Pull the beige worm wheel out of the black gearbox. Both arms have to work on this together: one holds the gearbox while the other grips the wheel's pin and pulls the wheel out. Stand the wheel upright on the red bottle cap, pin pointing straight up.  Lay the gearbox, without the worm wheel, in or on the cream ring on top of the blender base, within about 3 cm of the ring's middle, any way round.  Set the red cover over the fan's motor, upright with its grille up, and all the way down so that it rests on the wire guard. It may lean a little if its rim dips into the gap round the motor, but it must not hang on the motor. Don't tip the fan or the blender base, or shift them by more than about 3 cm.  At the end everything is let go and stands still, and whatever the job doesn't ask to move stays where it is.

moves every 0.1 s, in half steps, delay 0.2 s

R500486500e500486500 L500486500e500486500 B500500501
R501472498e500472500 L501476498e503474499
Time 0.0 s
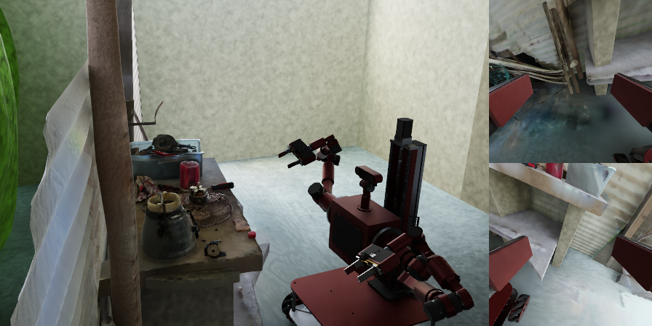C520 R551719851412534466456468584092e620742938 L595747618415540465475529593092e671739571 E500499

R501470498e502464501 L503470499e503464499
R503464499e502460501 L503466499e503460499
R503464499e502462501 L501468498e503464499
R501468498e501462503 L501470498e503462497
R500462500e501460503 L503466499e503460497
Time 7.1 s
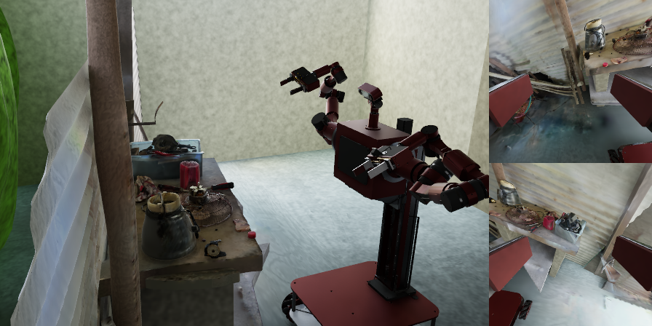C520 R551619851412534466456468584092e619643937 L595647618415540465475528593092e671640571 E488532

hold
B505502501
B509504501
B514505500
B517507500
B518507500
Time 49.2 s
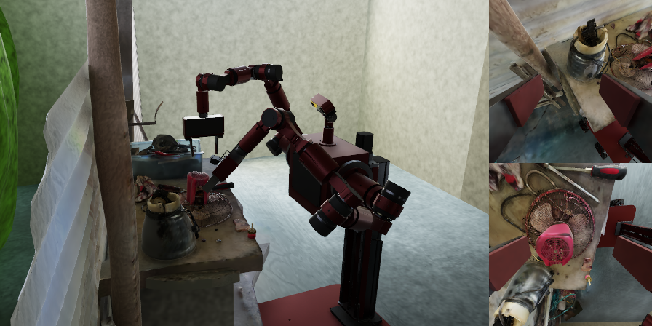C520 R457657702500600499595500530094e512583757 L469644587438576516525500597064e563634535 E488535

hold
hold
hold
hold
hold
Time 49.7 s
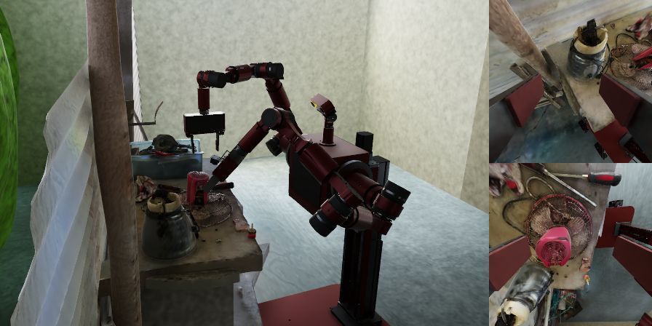C520 R457655705500600500595500530094e514582760 L469644587438576516525500597064e563634535 E488535

hold
hold
hold
hold
hold
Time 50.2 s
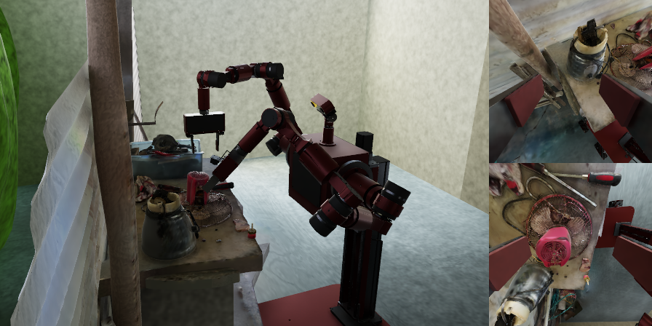C520 R457655705500600500595500530094e514582760 L469644587438576516525500597064e563634535 E488535

hold
hold
hold
hold
hold
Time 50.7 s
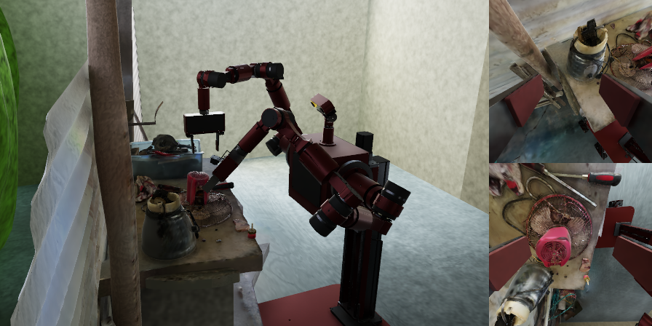C520 R457655705500600500595500530094e514582760 L469644587438576516525500597064e563634535 E488535

done
